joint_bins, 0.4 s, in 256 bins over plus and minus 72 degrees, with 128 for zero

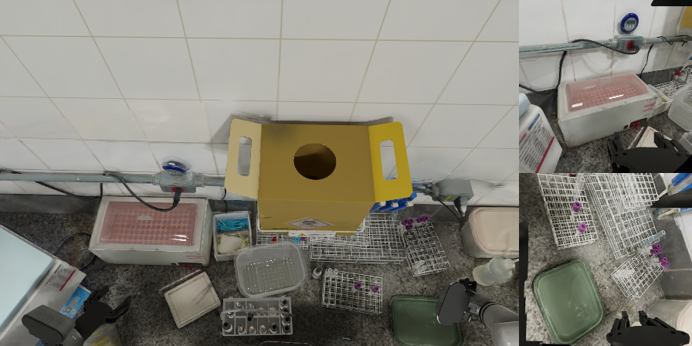R joints -8 58 -55 -113 -102 -98 120, 285 -474 174, 43 -12 -89, 83 -35 44, 22. L joints 23 -80 18 103 74 107 -144, 228 425 238, 75 -29 -60, -34 -94 3, 62. Camera 71 39 1200, 48 3 -88, 4 -100 -1

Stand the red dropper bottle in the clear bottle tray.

160 126 108 120 145 115 190 99 128 128 128 128 128 128 128 255
